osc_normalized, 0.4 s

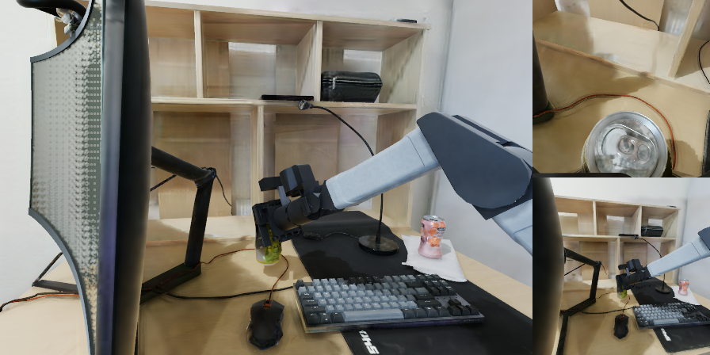R 567 285 92, 78 39 -49, 44 -90 0, 65. Camera -59 396 369, 97 -16 -16, -16 -99 1

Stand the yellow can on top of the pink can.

[-0.034, -0.329, 0.119, 0.008, -0.010, -0.134, -0.59]
